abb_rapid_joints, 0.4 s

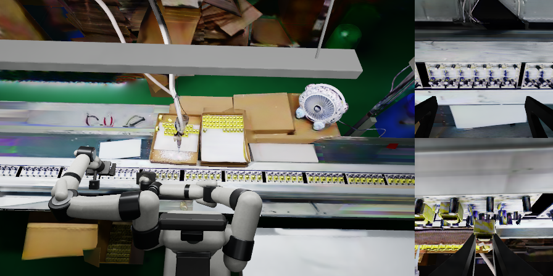R joints -18 -23 -87 -61 -105 5 -80, 353 277 7, 62 -2 -78, 3 100 0, 17. L joints -43 84 -54 -92 -103 -61 8, 308 479 119, 0 1 -100, -1 100 1, 89. Camera -111 -29 1288, 48 -1 -88, 2 -100 2
T_ROB_R: MoveAbsJ [-17.9,-23.1,-87.0,-60.8,-105.0,4.6,-79.9], vmax, fine, tool0;
T_ROB_R: g_MoveTo 17.2;
T_ROB_L: MoveAbsJ [-43.1,84.1,-54.1,-91.7,-102.6,-61.3,7.7], vmax, fine, tool0;
T_ROB_L: g_MoveTo 89.2;

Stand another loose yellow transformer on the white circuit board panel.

T_ROB_R: MoveAbsJ [-16.7,-23.7,-87.4,-58.2,-106.0,4.8,-78.2], vmax, fine, tool0;
T_ROB_R: g_MoveTo 9.1;
